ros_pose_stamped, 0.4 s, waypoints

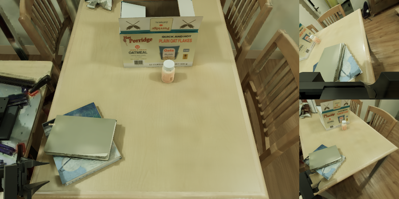R 268 -224 75, 82 30 -49, 4 -88 -47, 50. Camera 574 -486 825, 1 57 -82, 100 -1 0
pose: {position: {x: 0.2679, y: -0.2243, z: 0.0752}, orientation: {x: -0.859, y: 0.097, z: -0.449, w: 0.226}}
gripper: {position: 0.0502}

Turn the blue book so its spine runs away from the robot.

pose: {position: {x: 0.2581, y: -0.2618, z: 0.0539}, orientation: {x: -0.845, y: 0.006, z: -0.528, w: 0.082}}
gripper: {position: 0.0501}
